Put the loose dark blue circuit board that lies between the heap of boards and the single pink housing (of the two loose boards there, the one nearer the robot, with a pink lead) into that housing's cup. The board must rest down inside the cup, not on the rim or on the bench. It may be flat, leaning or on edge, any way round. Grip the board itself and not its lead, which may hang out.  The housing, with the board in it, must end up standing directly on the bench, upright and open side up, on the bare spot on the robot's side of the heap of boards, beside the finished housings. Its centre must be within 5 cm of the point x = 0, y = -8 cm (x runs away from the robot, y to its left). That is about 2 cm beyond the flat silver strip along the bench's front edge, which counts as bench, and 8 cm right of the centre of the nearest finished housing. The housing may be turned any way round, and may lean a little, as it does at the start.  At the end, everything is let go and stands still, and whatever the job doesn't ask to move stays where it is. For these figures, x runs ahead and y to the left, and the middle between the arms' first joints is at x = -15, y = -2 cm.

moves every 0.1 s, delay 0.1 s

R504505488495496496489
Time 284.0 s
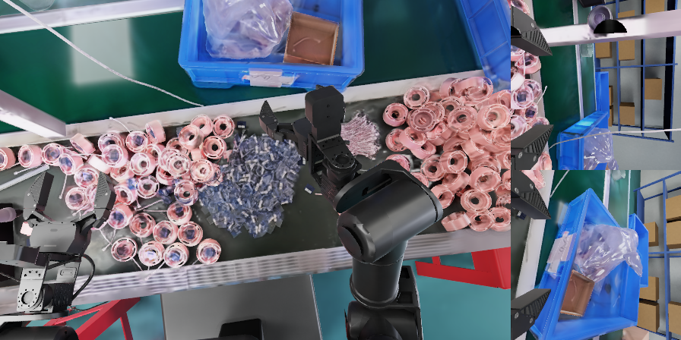C583 R515657311471558576594504533108e558649197 L408653271499523597600499502108e413633122

R508509475489492492489
R515509466485488487473
R523515455480485483476e589449543
R529519443474481479465e597431547
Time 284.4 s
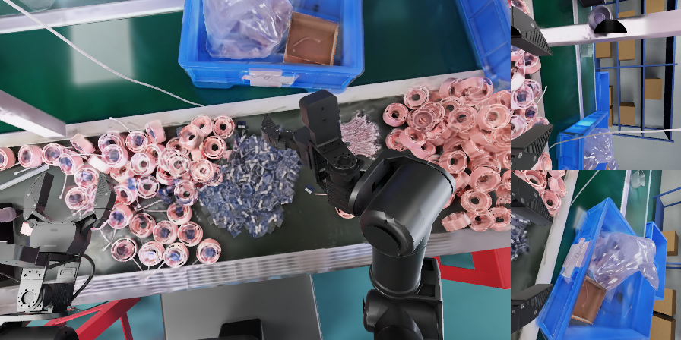C583 R516661301470571564590500543087e570642204 L408653271499523597600499502108e413633122

R535522432470478476474e599410551
R540523430466477473466e588396558
R545524433465478471475e564396562
R548524442468482472470e536414556
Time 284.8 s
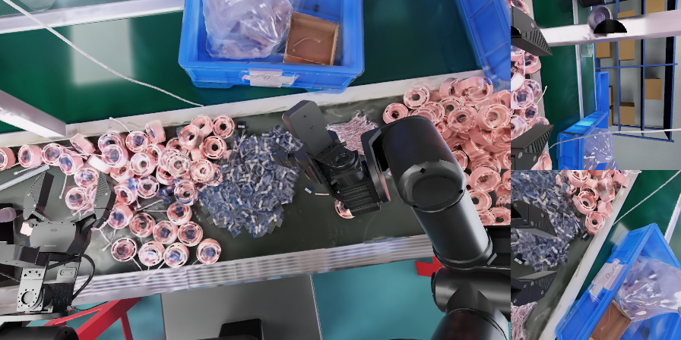C583 R519668281475592531573497568050e590622219 L408653271499523597600499502108e413633122

R542521455474486476480e511442544
R529523462483490484487e503470522
R519524467491493490495
R512521473494495494500
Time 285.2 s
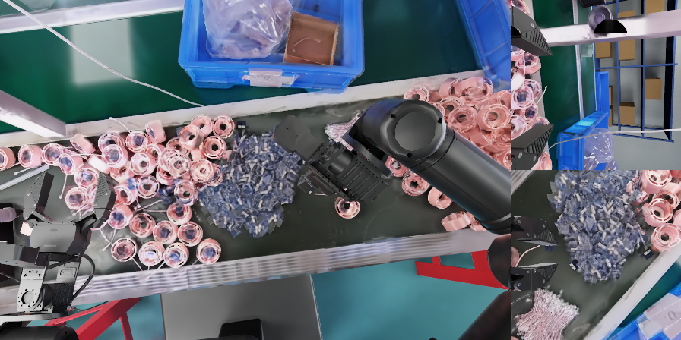C583 R532678265497600504562499578032e595605232 L408653271499523597600499502108e413633122

R507517480495496496500
R503510491498498498500
R500504496e501496501
Re502494502
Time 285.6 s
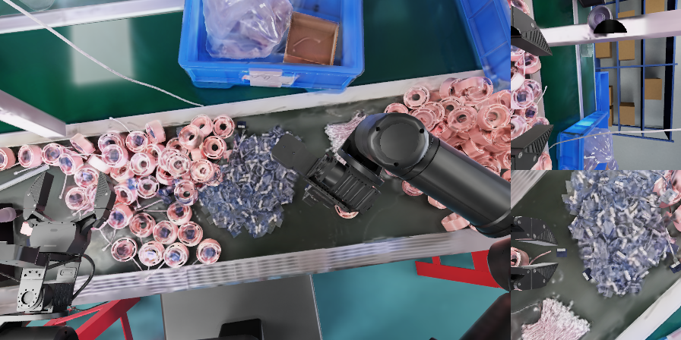C583 R534682260500600500559500580032e596605231 L408653271499523597600499502108e413633122

hold
hold
hold
hold
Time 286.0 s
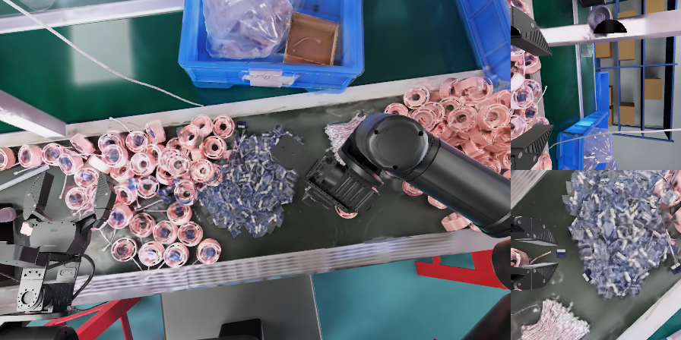C583 R534682260500600500559500581032e596604231 L408653271499523597600499502108e413633122

hold
R499503500
R499506501
R499506500
R498505500e501495503
R498506500e501493503
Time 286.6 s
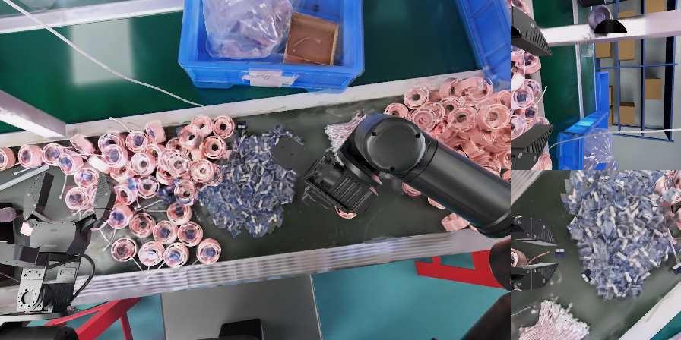C583 R534684260500600500559500580032e596605231 L408653271499523597600499502108e413633122

R501504501
R500505500
R499507500
R498506500
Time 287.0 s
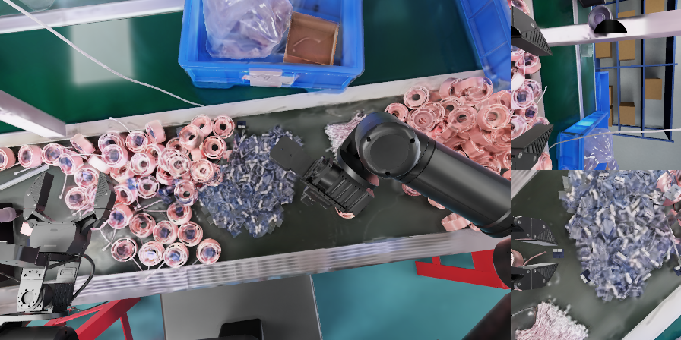C583 R534687260501600500559499581032e596603232 L408653271499523597600499502108e413633122

R498506500e501493504
R499507501e502491504
R502504501
R501505500
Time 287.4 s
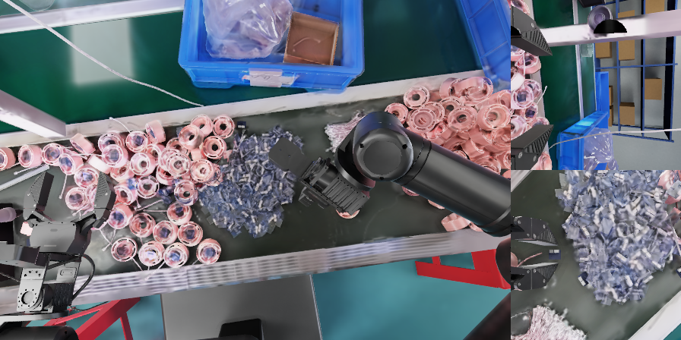C583 R533689260500600500559500581032e596603233 L408653271499523597600499502108e413633122

R500507500
R499506499
R498504500e500494503
R499503500e501492504
